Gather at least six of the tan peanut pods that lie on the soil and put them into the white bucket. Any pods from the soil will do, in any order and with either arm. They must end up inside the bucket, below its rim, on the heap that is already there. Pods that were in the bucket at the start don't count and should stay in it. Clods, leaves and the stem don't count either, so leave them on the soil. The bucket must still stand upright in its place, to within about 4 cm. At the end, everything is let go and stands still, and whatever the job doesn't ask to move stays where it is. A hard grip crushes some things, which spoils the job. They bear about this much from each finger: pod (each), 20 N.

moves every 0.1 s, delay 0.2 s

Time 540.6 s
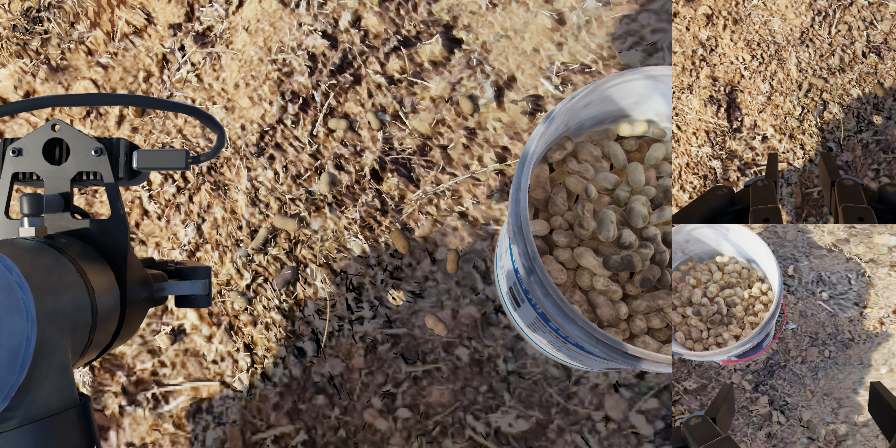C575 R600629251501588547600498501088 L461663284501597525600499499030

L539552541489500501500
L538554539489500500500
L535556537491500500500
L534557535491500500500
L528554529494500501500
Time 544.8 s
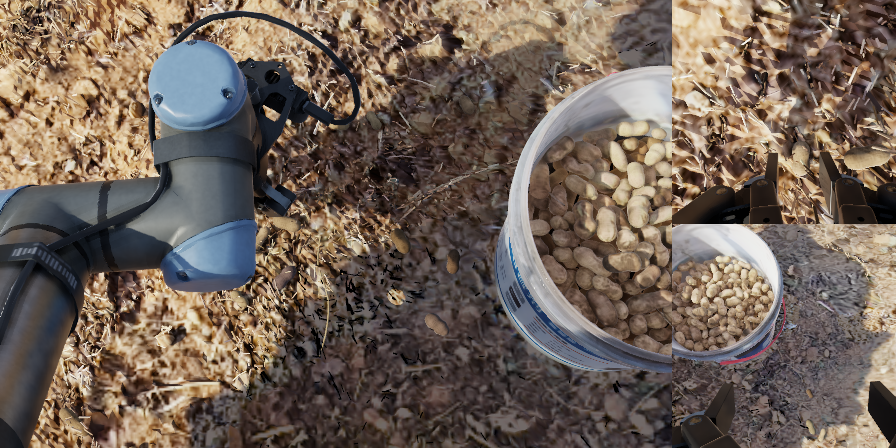C575 R600629251501588547600498501088 L465737318500600500584500446030

hold
L501503500500501499500
L501506501
L501508501
L500508500500501500500
L500505500
L500504499
L500502499500500500483
L500502499500500500483
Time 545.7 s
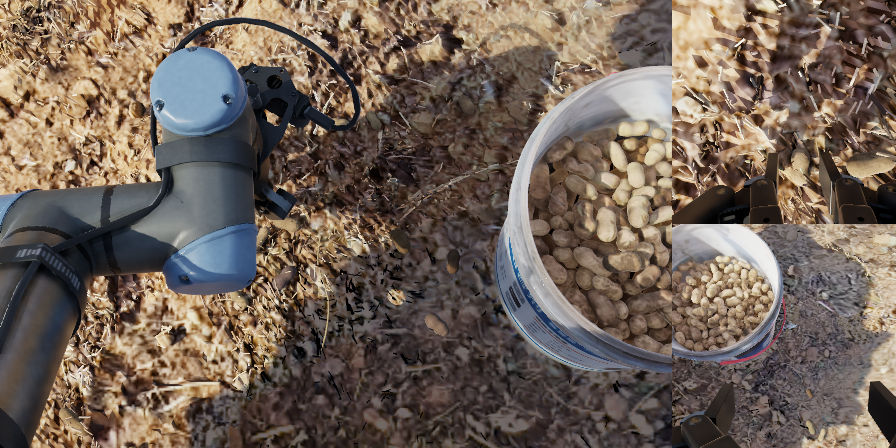C575 R600629251501588547600498501088 L465740318500600500583500444030

L500502500500500500483
hold
L500493500
L500484500
L500474500
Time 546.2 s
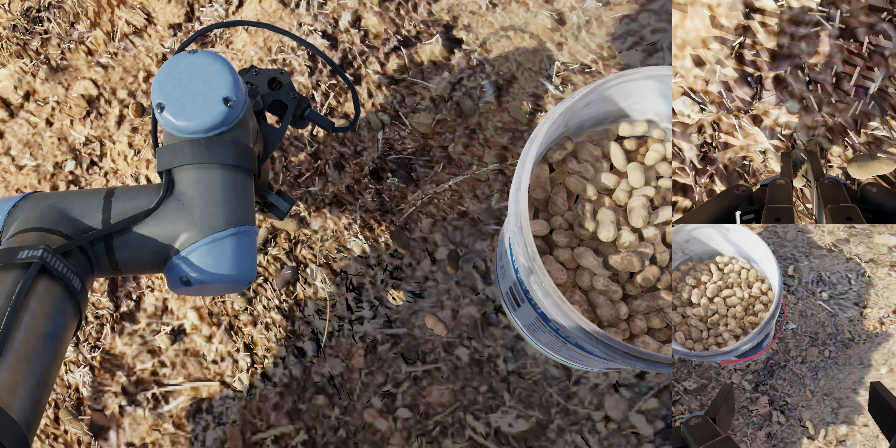C575 R600629251501588547600498501088 L465740318500600500583500444012

L500470501
L500479501
L500490501
hold
hold
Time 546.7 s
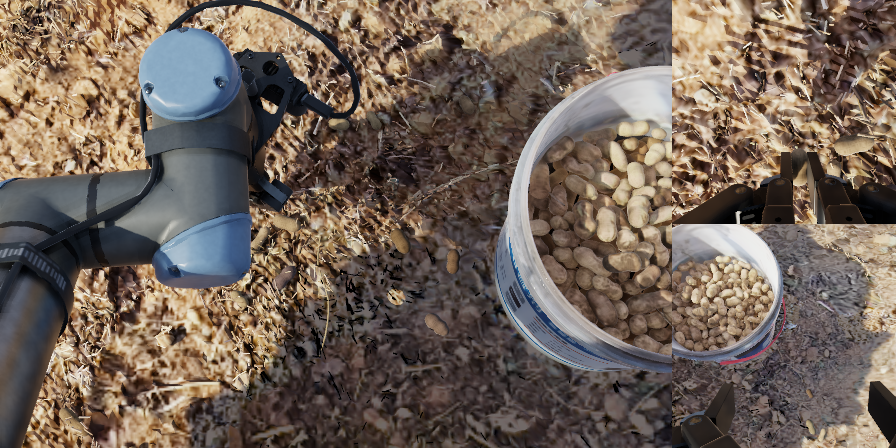C575 R600629251501588547600498501088 L465731318500600500583500444012

L507487499
L514476497
L527457494
L534447492
L541437490
L542435489
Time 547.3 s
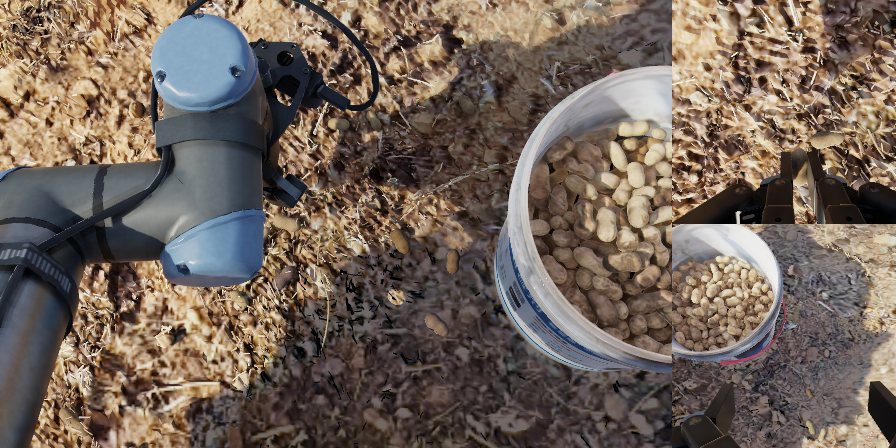C575 R600629251501588547600498501088 L473718316500600500583500444012

L545435489
L546436489
L549439489
L550440488
L554443487
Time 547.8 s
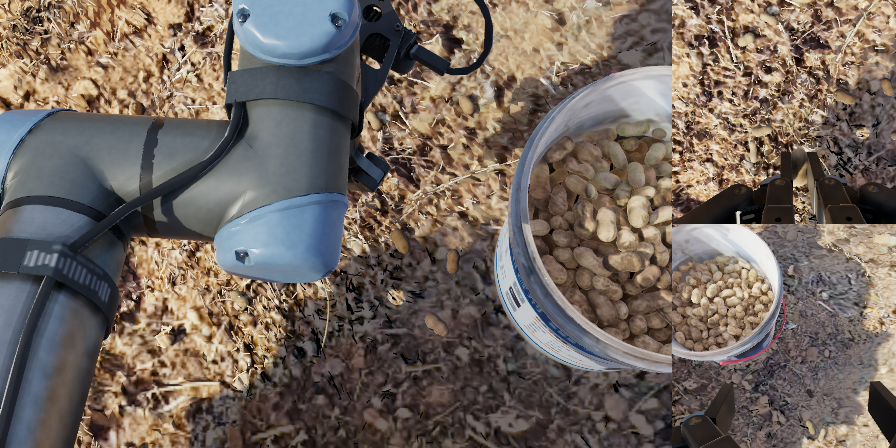C575 R600629251501588547600498501088 L492692311500600500583500444012

L556446486
L562455484
L566463483
L572484482
L574500482
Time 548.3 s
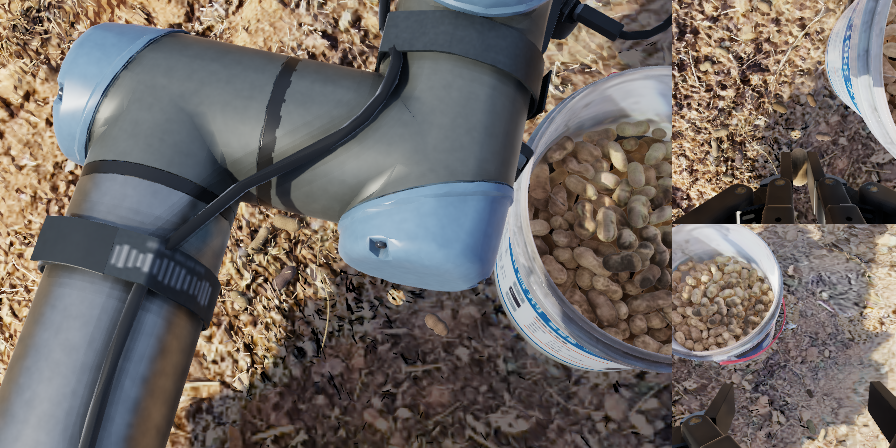C575 R600629251501588547600498501088 L517667305500600500583500444012

L568525483
L560539485
L545546489
L535544491
L521535495
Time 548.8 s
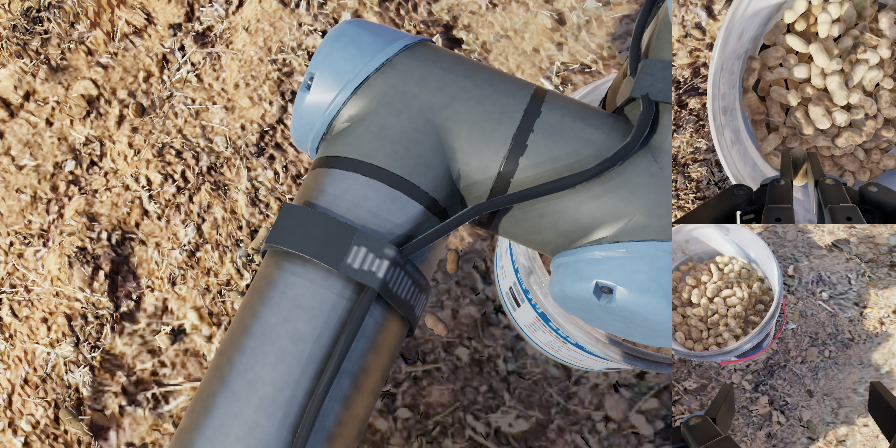C575 R600629251501588547600498501088 L548673297501600500583500444012

L515527496
L507514498
L503507498
L500502500
L500502500
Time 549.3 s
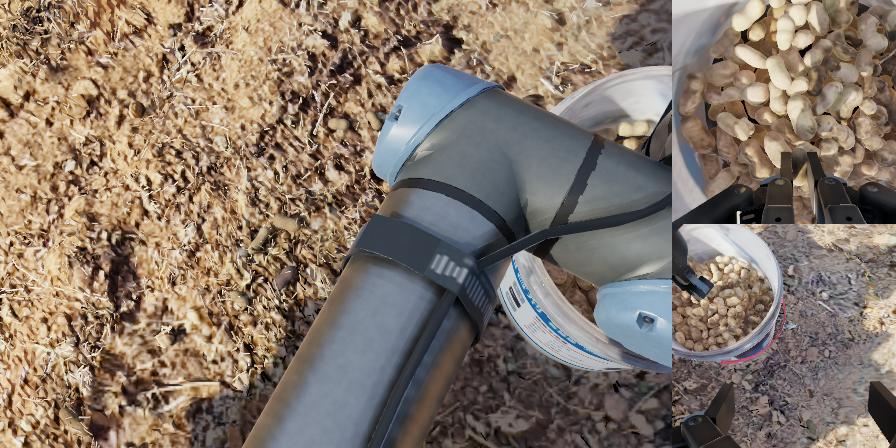C575 R600629251501588547600498501088 L556685295500600500583500444012

hold
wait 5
L500499499500500500517
L500498499500500500517
L495487500500500500517
L489476501
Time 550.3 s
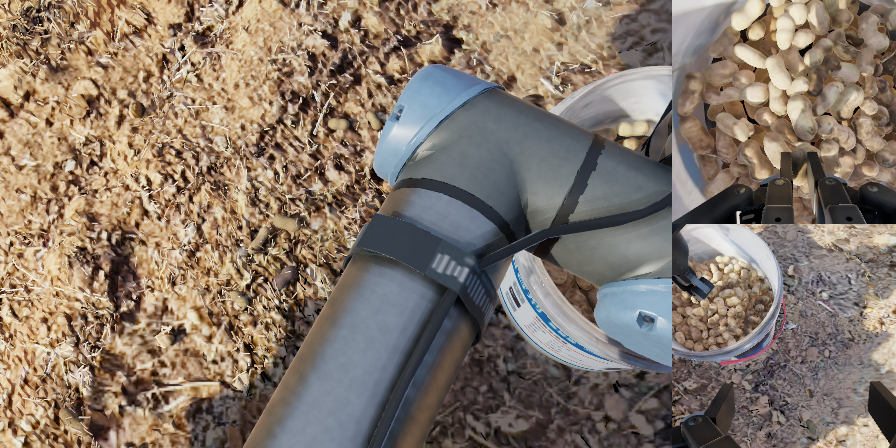C575 R600629251501588547600498501088 L556685295500600500583500444019

L477457503
L469448504
L456447506
L448455507
L439479508
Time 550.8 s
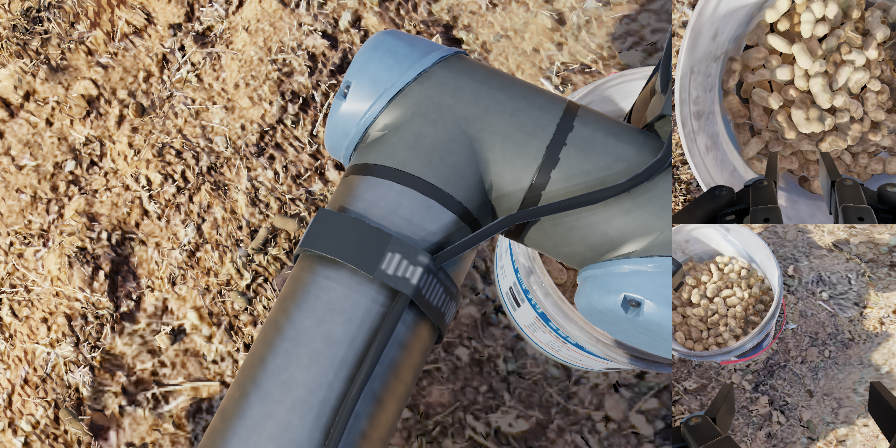C575 R600629251501588547600498501088 L548670296500600500583500444029

L436499508500499500500
L437526508
L440537508500498500500
L445549506
L449552506
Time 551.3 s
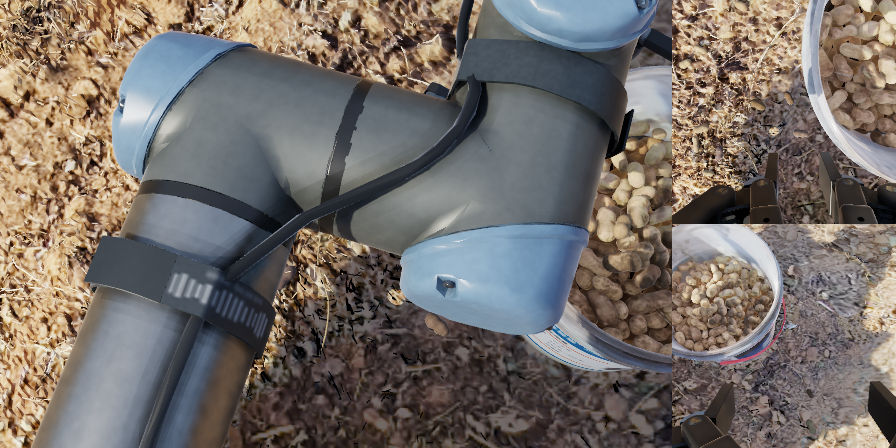C575 R600629251501588547600498501088 L518670300500600500584500445029

L453556505500499500500
L455558506
L457561505
L458562505500499500500
L458562505
